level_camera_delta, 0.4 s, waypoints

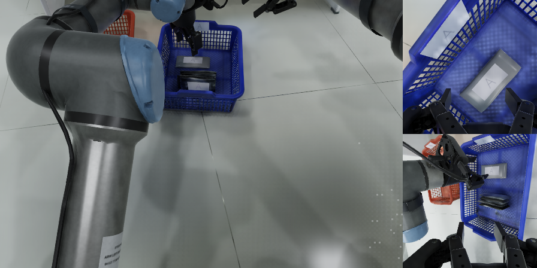R 136 424 725, -71 71 3, 71 71 -3, 44. L -36 639 836, 7 99 13, 61 6 -79, 78. Camera 703, 1 80 60, 100 -2 0

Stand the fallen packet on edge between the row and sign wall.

R500500500500500500499 L490490492492552508499
